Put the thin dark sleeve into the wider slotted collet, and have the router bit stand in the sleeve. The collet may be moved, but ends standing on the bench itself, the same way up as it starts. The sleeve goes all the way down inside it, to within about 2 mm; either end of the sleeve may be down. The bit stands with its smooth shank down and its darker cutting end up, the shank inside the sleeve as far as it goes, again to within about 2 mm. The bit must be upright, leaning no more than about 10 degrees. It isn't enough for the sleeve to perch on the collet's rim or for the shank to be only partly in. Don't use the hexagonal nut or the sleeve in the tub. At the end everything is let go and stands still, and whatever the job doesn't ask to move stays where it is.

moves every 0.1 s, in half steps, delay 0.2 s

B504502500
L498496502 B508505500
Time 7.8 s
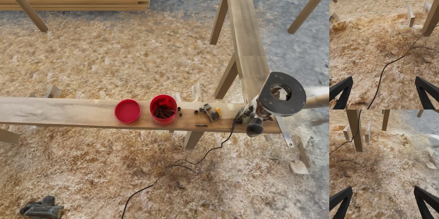C566 R585732191513553584599484495099e586708073 L445735193492556582599514500099e438708076

L498496502 B512508500
B515510500
B516511500
B516512500
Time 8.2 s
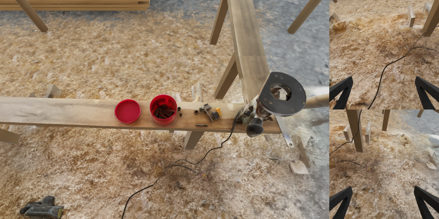C566 R584732193513553584599484495099e585708075 L444735195492556582599514500099e437708078

B516512500
B516512500
B517512500
B517511500
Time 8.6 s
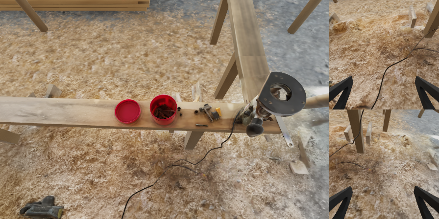C566 R581732196513553584599484495099e582708079 L441735199492556582599514500099e434708082

B517511500
B517511500
B516511500
B516512500
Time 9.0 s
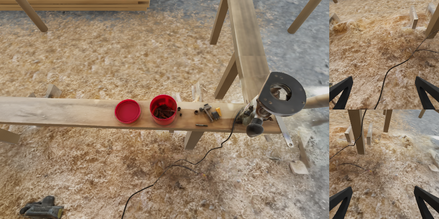C566 R579732201513553584599484495099e579708083 L439735203492556582599514500099e432708086

B516512500
B516512500
B517512500
B517511500
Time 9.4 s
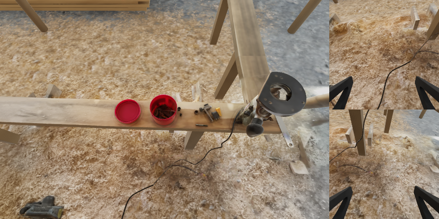C566 R576732205513553584599484495099e577708087 L436735207492556582599514500099e429708090

B517511500
B517511500
B516511500
B516512500
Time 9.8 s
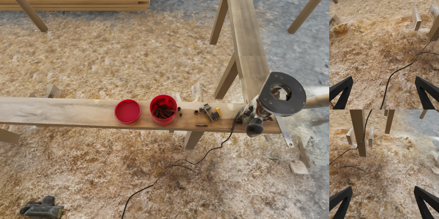C566 R573732209513553584599484495099e574708091 L434735211492556582599514500099e426708094

B516512500
B516512500
B517512500
B517511500
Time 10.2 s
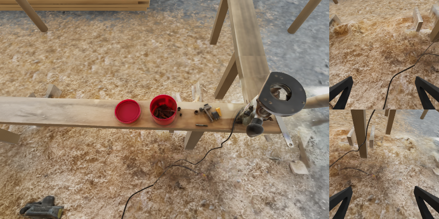C566 R571732213513553584599484495099e572708095 L431735215492556582599514500099e424708098

B517511500
B516511500
B516511500
B516512500
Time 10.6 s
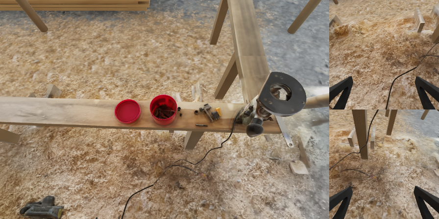C566 R568732217513553584599484495099e569708099 L428735219492556582599514500099e421708102

B516512500
B517512500
B517512500
B517511500
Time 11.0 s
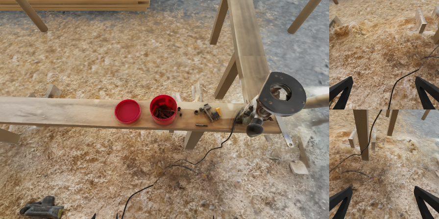C566 R566732220513553584599484495099e567708102 L426735223492556582599514500099e419708106

B516511500
B516511500
B516511500
B516512500
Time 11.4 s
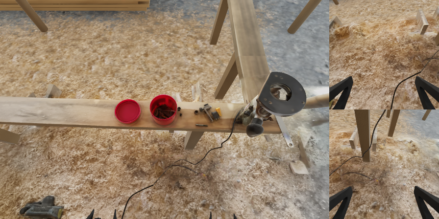C566 R563732225513553584599484495099e564708107 L423735227492556582599514500099e416708111

B517512500
B517512500
B517512500
B517511500
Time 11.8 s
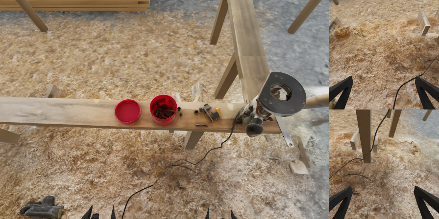C566 R561732228513553584599484495099e562708110 L421735231492556582599514500099e414708114

B516511500
B516511500
B516511500
B516512500
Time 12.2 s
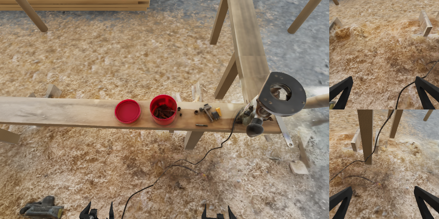C566 R558732233513553584599484495099e559708115 L418735235492556582599514500099e411708119

B516512500
B517512500
B517512500
B517511500
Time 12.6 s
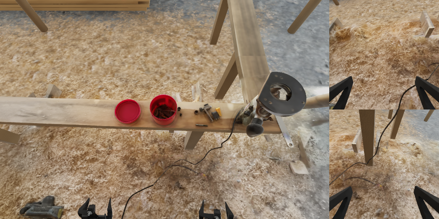C566 R555732236513553584599484495099e556708119 L416735239492556582599514500099e408708122

B517511500
B516511500
B516511500
B516512500
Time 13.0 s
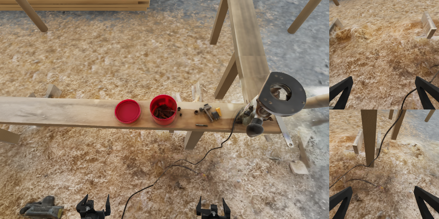C566 R553732241513553584599484495099e553708123 L413735244492556582599514500099e405708127

B516512500
B516512500
B517512500
B513509500
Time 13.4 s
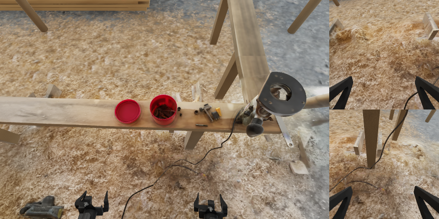C566 R550732245513553584599484495099e551708127 L410735247492556582599514500099e403708131

B509506500
B505503500
hold
hold
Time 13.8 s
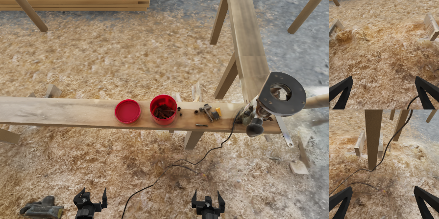C566 R548732248513553584599484495099e549708130 L408735250492556582599514500099e401708133

hold
R498470502496496502460 L500500498
R498440502492492502460
R502420508500492502460 L500500498
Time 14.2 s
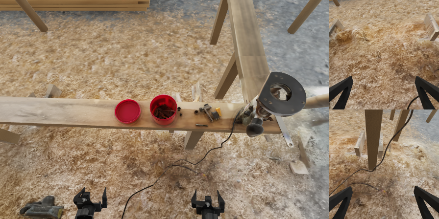C566 R547733247512556582599484496085e550708130 L408735250492556582599514500099e401708134

R508408516504492500460 L500500496
R504408516500492502474 L500500492
R506400516500492500490 L500500490
R510422514 L500500490
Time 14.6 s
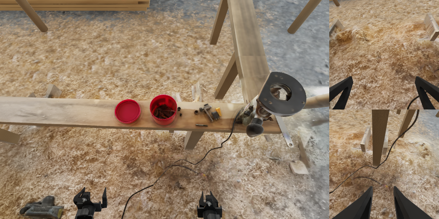C566 R546721247505562579599487504022e553707133 L408735251492556583599514500099e401708133

R508424512504496500500 L500504486
R504426504496492502500 L500502484
R510402512500492500500 L500504480
R514418514504496500500 L498502484
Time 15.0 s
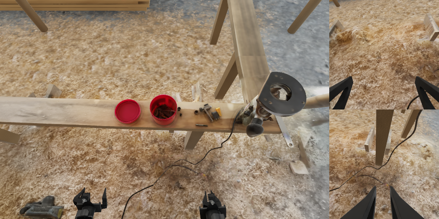C566 R545710247500566575599488510021e557705137 L408735249493556583599514500099e401708132

R512426508502494500500 L498502484
R508430498494492502500 L496500482
R518404504500492500500 L495502478
R516420508506496498500 L496502482
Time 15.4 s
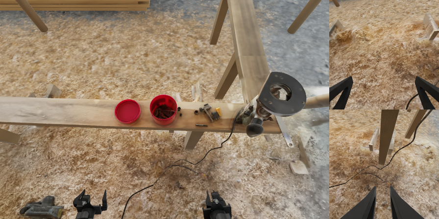C566 R546698247495570571598490516021e561702143 L409735247493556583599514499099e401708130

R518430502502496498500 L496500482
R514432492494492500500e557458527 L496498482
R526406495500492498500e577442532 L495502476
R520430498504492492500 L494504480
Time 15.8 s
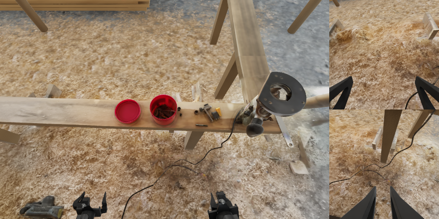C566 R548686246489572569598494521021e567697149 L409735245493556583599514499099e401708128

R512444492502492498500 L494502480
R510446480494488502500e562446509 L494498480
R530418481498490498500e604408504 L493500474
R534436487502494490500 L494502480
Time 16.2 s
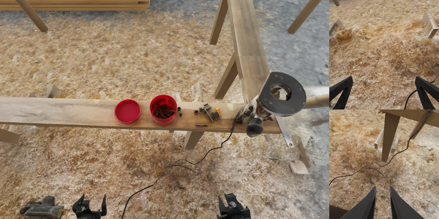C566 R550676244486574566596495527021e577689152 L409735242493556583599514499099e401708125

R528454479502494494500 L494500480
R517464468496490502500e555444473 L494498480
R545450461498492496500e575420458 L493498476
R545464473500496492500 L492502480
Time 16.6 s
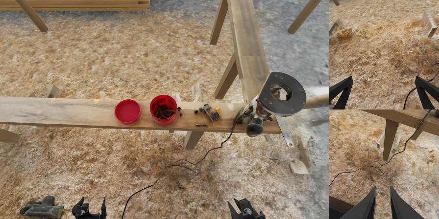C566 R556664239480575563594497534021e592675150 L409735239493556583599514499099e401708122

R533478471500496498500 L494500482
R533482459500492504500e547444439 L494498480
R559478451500496500500e562418414 L493500474
R557488461496500492500 L492502480
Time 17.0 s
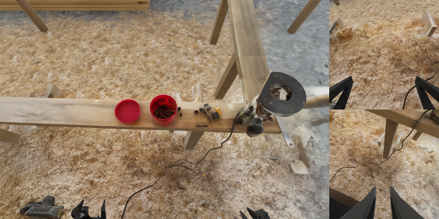C566 R562658233475574563592497539021e602664142 L409735236493556583599514499099e400708119

R543492465 L494498484
R539502457498496504500e528442423 L494496486
R559500447498496502500e532420407 L492498480
R557494463496500492500 L492502482
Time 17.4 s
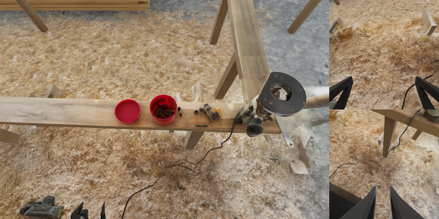C566 R571656225473574562591498542021e609653129 L409735233493556583599514499099e400708117

R551494469498504500500 L494500484
R549502459498498504500e499490442 L494498486
R561500450500500506500e496492434 L494500482
R549502469 L492500484
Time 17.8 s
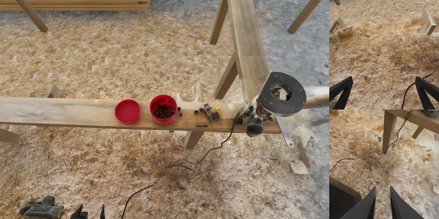C566 R581654216473575561589496545021e612645117 L409735231493556583599514499099e400708115

R547492471500502504500 L492498488
R547494461e495498460 L494498490
R555498463500502506500e495490456 L494500488
R545504467 L494500488
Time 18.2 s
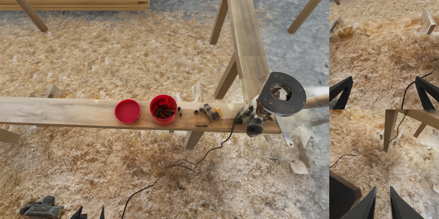C566 R588653210472575560588496547021e611645109 L409735230493556583599514499099e400707113

R532496483 L492500490
R524496485500502504500e499480478 L492498492
R520504482e501474474 L494500492
R526506481496502502500 L494500492
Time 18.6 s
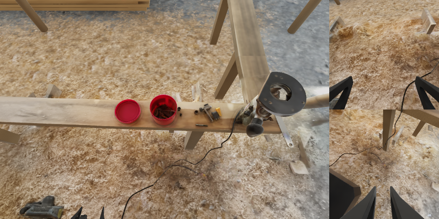C566 R595652204469574560588498548021e611644104 L409735229493556583599514499099e400707112

R518492490 L494500492
R518496492e502478486 L494500492
R516500488e502472484 L494500496
R518502486496500500500 L494500498
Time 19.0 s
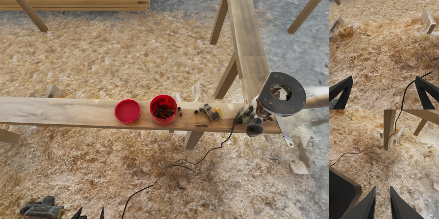C566 R598652202469574560588499548021e610641100 L408735228493556582599514499099e400707112

R516494492 L496498500
R512496496
R508498498e502486496
R504500498e502486496
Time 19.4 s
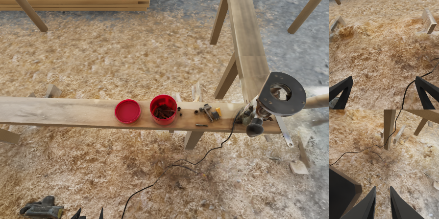C566 R600652200469574559588499548021e610639098 L408735228492556583599514499099e400707111

hold
R502496502
R502496500
hold
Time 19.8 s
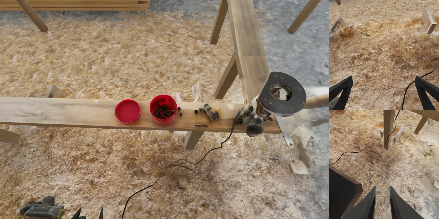C566 R600653200469575559588499548021e610638098 L408735228492556583599514499099e400707111

hold
hold
hold
B505502502
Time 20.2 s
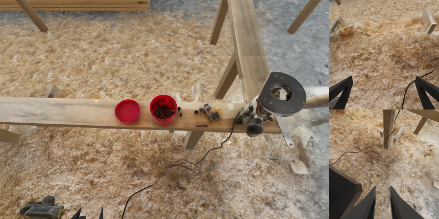C566 R600653200469575559588500548021e610637098 L408735228492556583599514499099e400707111

B509504503
B514506504
B517508504
B518508505
B518508505
B518508505
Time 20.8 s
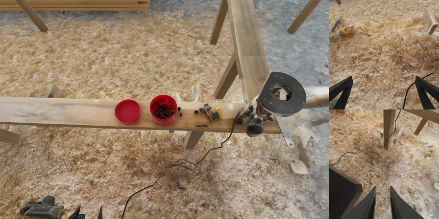C566 R599653204468575558588500548021e609637102 L405735231492556582599514500099e398707114

B518508505
B518508505
B519508505
B519508505
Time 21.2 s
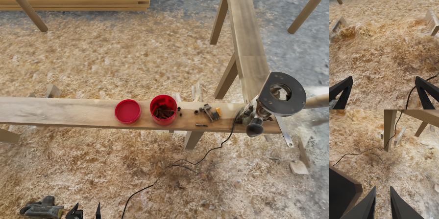C566 R596653209468575558587500549021e607637108 L402735234491556582599514501099e396707118

B519508505
B519508505
B518508504
B518508504
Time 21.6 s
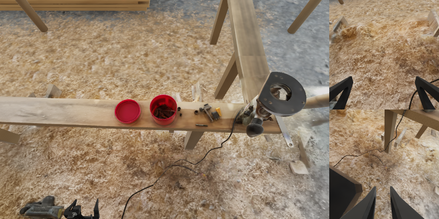C566 R593653215467575558587500550021e606637114 L399735238490556582599514502099e395707121

B518509505
B518508505
B519508505
B519508505
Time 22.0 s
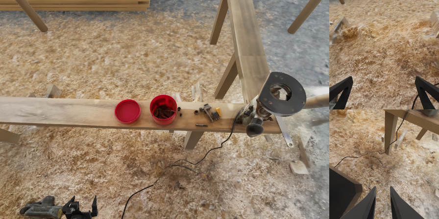C566 R590653221466575557586500551021e604637120 L396735242489556582599514503099e393707125

B519508505
B519508505
B518508505
B518508505
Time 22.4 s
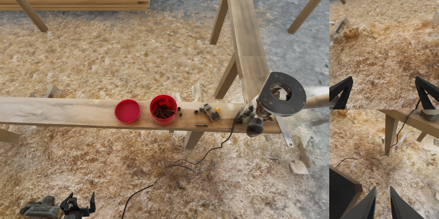C566 R587653227466575557586500552021e602637125 L393735246489556582599514504099e391707129

B518508505
B518508505
B519508504
B519508504
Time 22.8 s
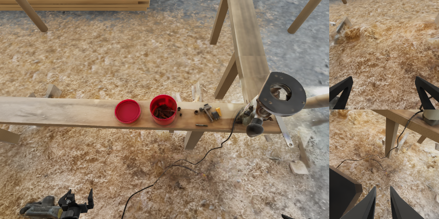C566 R584653231465575557585500552021e600637130 L390735249488556582599514505099e389707132

B519508505
B518509505
B518509505
B518509505
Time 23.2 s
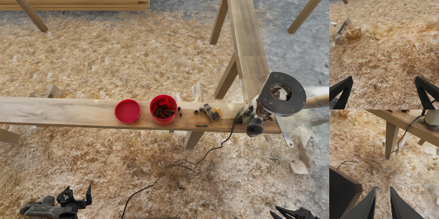C566 R581653238465575556585500553021e597637137 L387735253487556582599514506099e386707136

B518508505
B519508505
B519508505
B519508505
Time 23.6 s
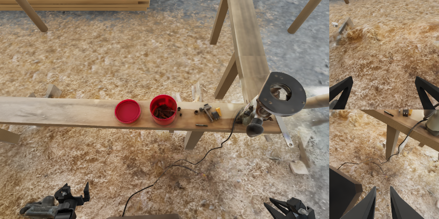C566 R578653243464575556584500554021e595637143 L383735257486556582599514507099e384707140

B519508505
B518508505
B518508505
B518508505
